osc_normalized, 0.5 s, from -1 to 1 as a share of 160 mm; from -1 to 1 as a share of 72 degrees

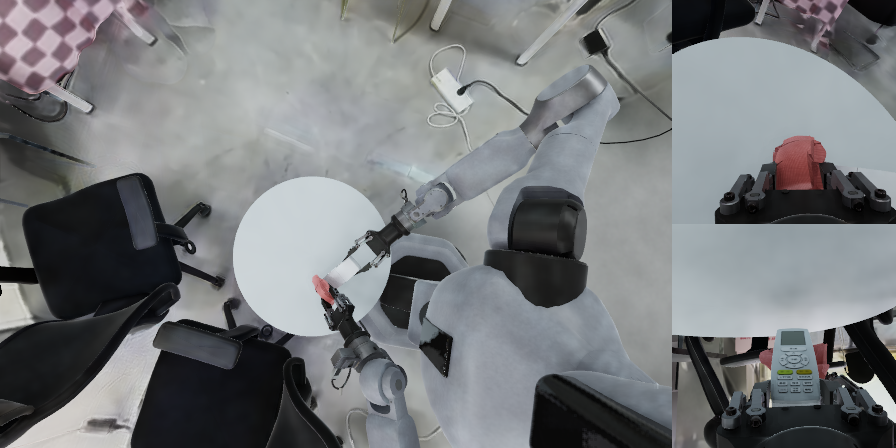R 252 -87 104, 62 74 -27, -77 64 0, 49. L 313 -6 80, 55 -53 -64, -31 -85 43, 37. Camera 301 -131 1010, 1 -7 -100, -99 -17 0

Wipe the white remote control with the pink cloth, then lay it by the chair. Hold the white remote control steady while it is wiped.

[0.000, -0.003, -0.001, 0.000, 0.001, 0.000, 0.84, -0.106, -0.126, 0.154, -0.023, -0.027, -0.067, 1.00]
